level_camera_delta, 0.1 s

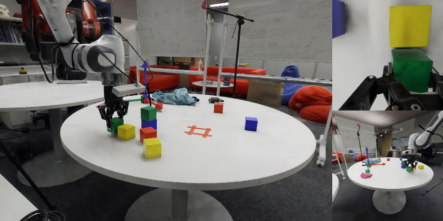R -205 293 779, -2 100 0, -61 -1 -79, 50. Camera 333, 0 28 96, 100 -1 0

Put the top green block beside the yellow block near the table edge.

R504499501500497498460
